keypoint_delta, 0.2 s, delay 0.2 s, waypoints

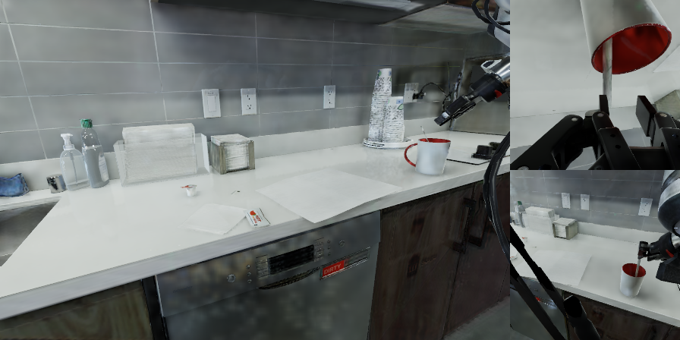R 613 98 830, -60 70 40, -71 -22 -67, 33. Camera 270, -1 28 96, 100 4 0

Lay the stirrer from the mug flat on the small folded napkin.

R505497505497495507493494498
